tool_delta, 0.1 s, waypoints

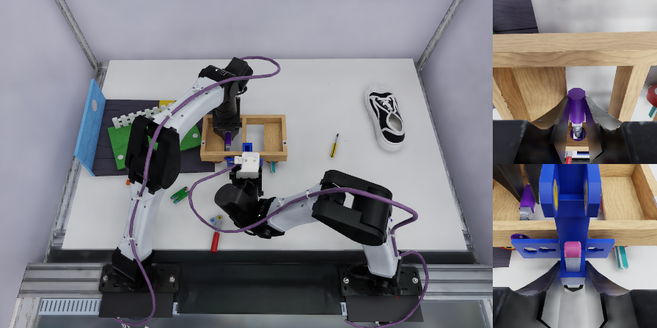R -13 882 468, 2 20 98, 100 -1 -2, 24. L -70 874 581, 0 97 23, 100 0 -2, 18. Camera 955, -2 88 48, 100 2 0

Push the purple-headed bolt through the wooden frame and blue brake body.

R501498506501500502488 L500500500500500500485
